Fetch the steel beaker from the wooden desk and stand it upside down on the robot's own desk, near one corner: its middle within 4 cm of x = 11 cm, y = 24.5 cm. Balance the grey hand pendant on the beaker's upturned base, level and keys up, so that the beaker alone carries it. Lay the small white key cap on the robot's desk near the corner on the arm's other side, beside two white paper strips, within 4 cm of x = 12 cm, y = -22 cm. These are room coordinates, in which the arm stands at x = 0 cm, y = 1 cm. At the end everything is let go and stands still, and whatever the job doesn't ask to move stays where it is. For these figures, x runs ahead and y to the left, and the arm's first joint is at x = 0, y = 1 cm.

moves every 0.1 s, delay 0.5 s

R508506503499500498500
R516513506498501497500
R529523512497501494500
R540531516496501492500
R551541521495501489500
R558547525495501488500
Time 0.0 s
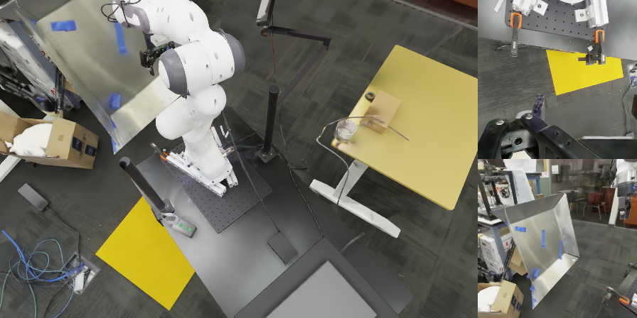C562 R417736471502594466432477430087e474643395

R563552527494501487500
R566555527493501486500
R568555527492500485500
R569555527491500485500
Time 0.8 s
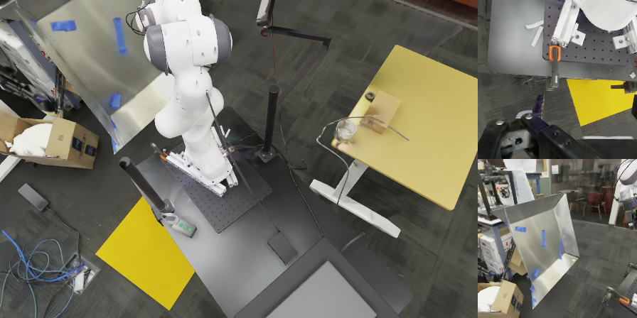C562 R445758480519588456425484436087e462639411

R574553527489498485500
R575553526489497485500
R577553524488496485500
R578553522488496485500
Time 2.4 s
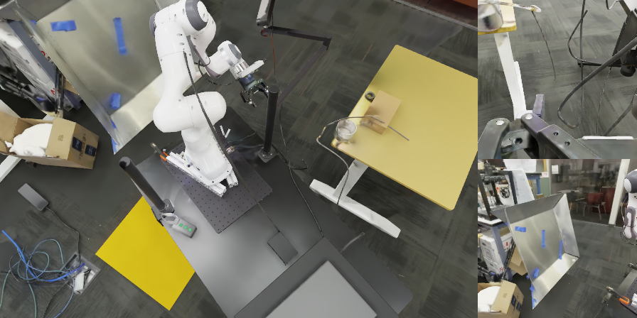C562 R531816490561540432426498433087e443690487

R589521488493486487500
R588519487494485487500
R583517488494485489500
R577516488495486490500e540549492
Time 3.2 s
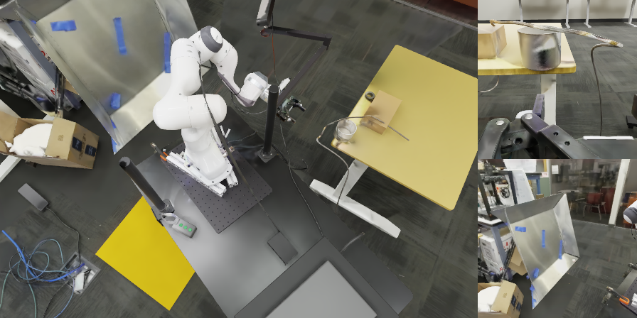C562 R581829479581511443443500418087e456728493

R520505503501495498500e522502496
R511504503502497499500
R505503502
R502502501
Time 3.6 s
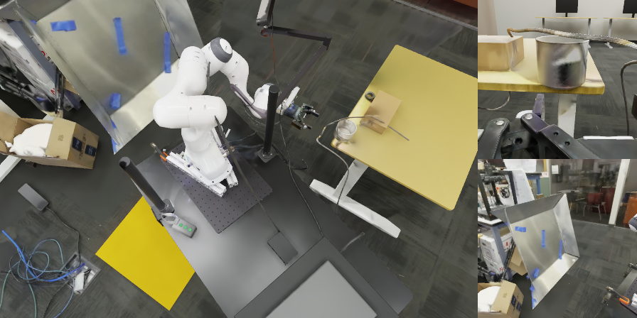C562 R598831474588501452452498412087e465739491

R500502500
R500502499
R501501498
R501500498
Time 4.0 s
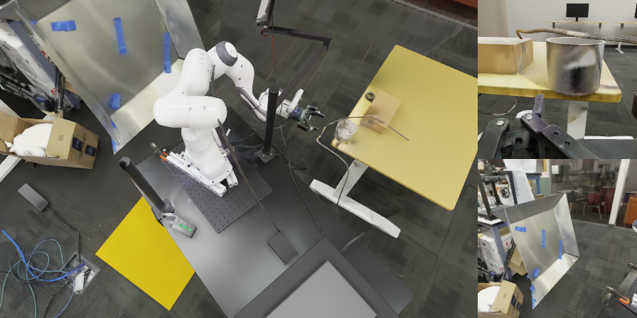C562 R602832475590501456456499410087e469741490

R501499498
hold
R499498500
R498498500
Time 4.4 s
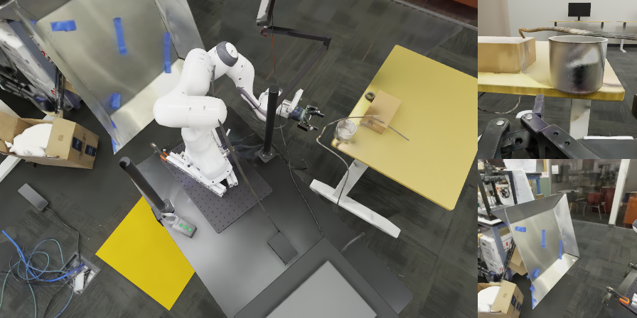C562 R602833475590501457457500410087e470741489

R498499500
R498499499
R499499498
R499499498
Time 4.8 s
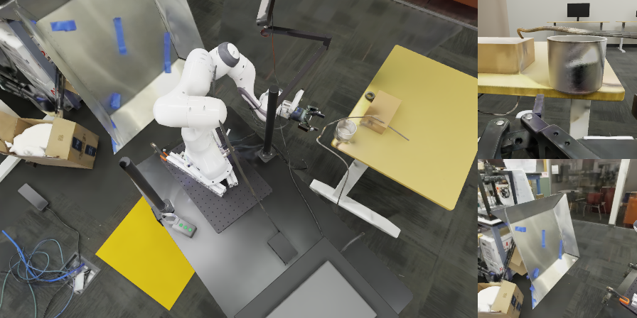C562 R603833475590500456456500410087e471741489

R499499498
R499499498
hold
hold
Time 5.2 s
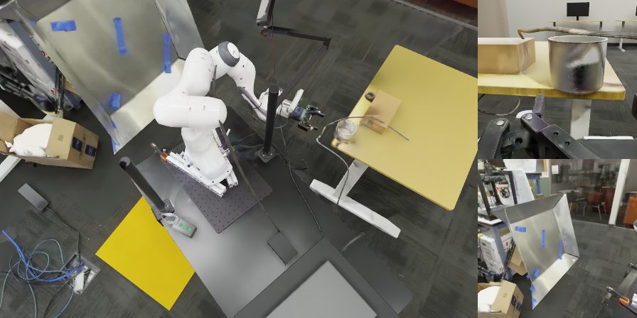C562 R602833475590501456456501410087e471740489

hold
hold
hold
hold
R508500497
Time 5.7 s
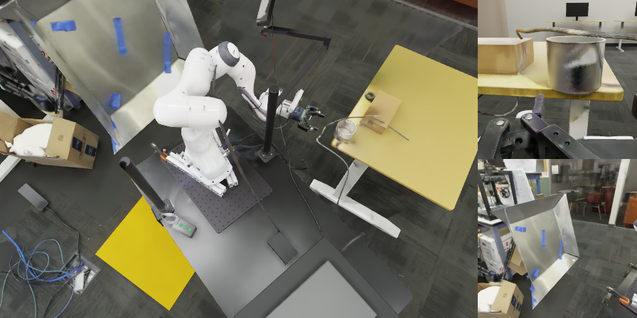C562 R602832475589501455455500411087e471740489

R516500494
R528501489e529500493
R539502485e540500489
R546503483
R548504482
R543505486
R537506491e540503482
R530507496e535502483
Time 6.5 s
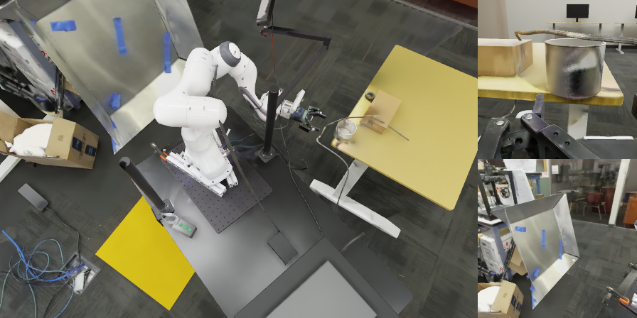C562 R607832472590500456456498410087e475739488

R524508497
R519507497
R515506499
R512506499e520501488
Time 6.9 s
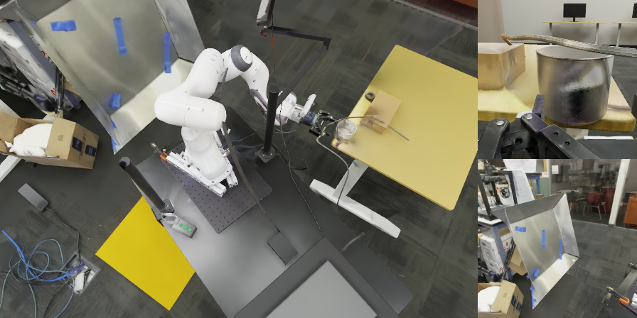C562 R619830465589500454454499411087e486739484

R510507499e521500488
R508508498
R506507498
R503506500501501499460
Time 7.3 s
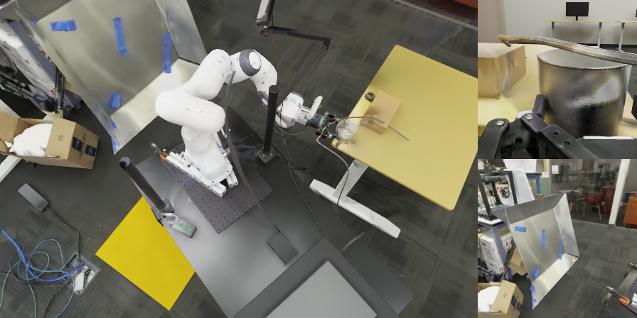C562 R625831463589501455455499411087e493738481

R500506501501500499460
R499507501500500500460
R500507500
R500507499
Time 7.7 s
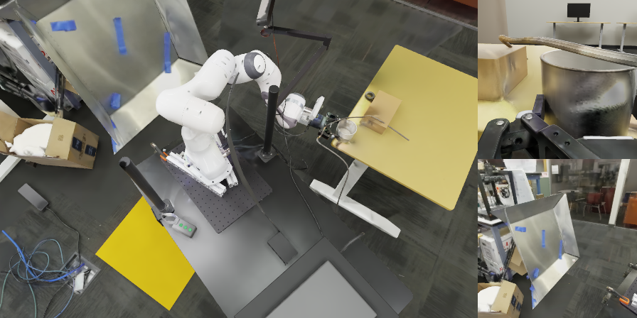C562 R628831462590501456456499410087e497737479

R500507499
R500507499
R500507499
R500507499
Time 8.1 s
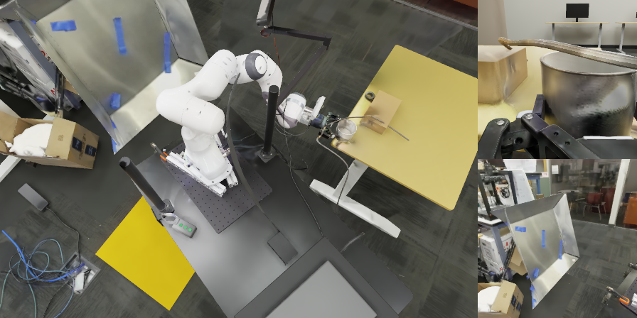C562 R628831463589500455455500411087e498737478

R500507499
R500507499
R500507499
R500507499
R500507500
R500507500
R500507500
R500507500
R497500501499500498490
R494492502498500495490
R480492508497500495490
R468493514498499495490e484491512
R453493522498499495490e476485517
R441493525498499496490
R429492528
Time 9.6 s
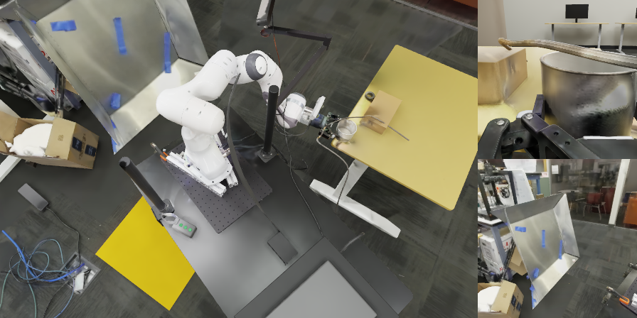C562 R628831463589499455455500411087e497737478

R421491528500500498490
R415486526499502499490
R413480523497504499490
R413473520495506502490
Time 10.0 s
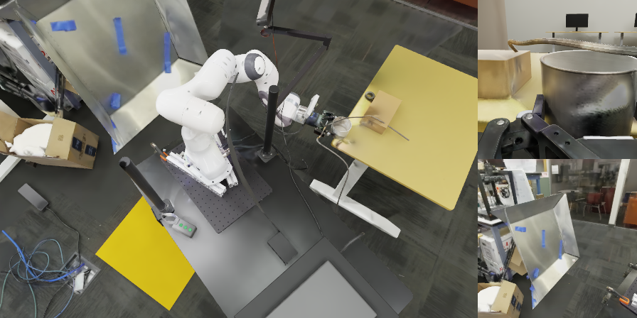C562 R619831469589494456455499410087e493737481

R414469518493507506490
R415464515490509511490
R416460512487511515490
R416456507485512519490
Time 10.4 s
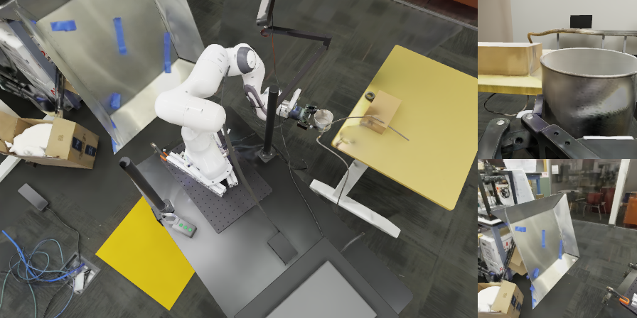C562 R596833482590494457457499410087e483733487

R416454503484513521490
R415453498482513521490
R415454494481512522490
R414455490479510521490
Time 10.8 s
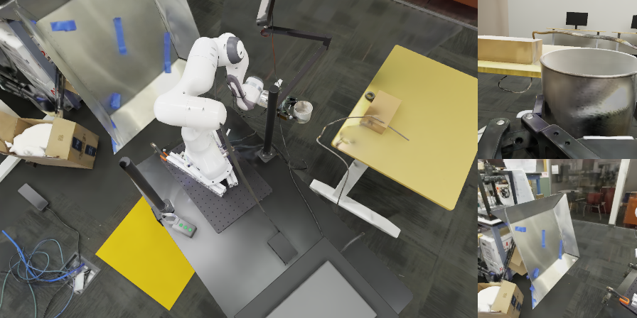C562 R570830494589499454454490412087e471722491

R414456486478509521490
R415457481477507520490
R416457478476506519490
R417457473475505518490
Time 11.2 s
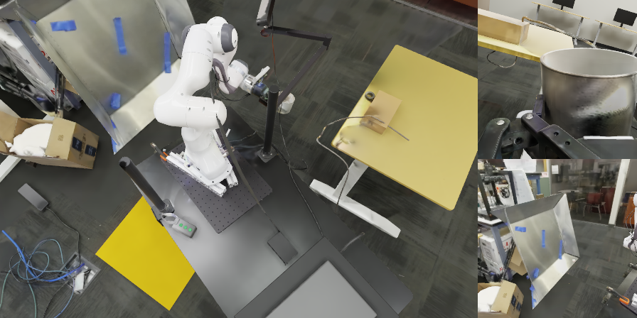C562 R545820502582510444449468420087e465707492

R418457470474504518490
R420457465473502517490
R422457462472501517490
R424456457471499516490
